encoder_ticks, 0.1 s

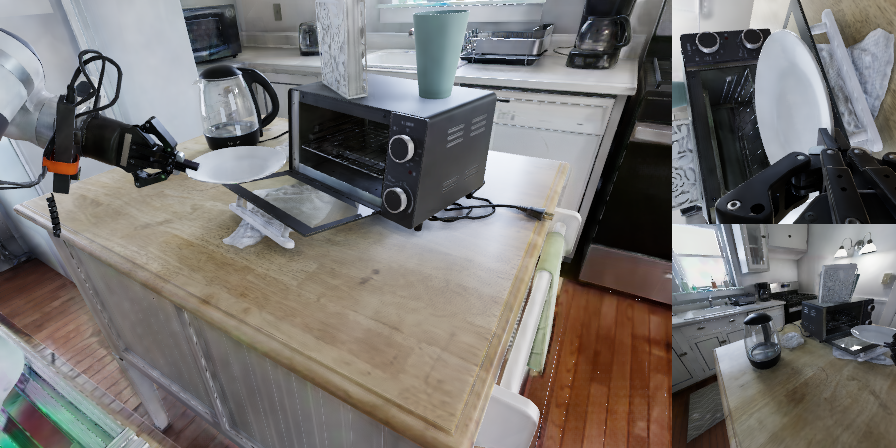R joints -53 -33 84 -164 -68 145 59, 396 -20 127, 52 -74 -43, -25 35 -90, 4. Camera 7 -564 378, 71 46 -53, 51 -86 -5
1440,1677,3005,184,1271,3698,2720,4

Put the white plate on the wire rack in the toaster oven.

1329,1604,2999,190,1054,3829,2839,0
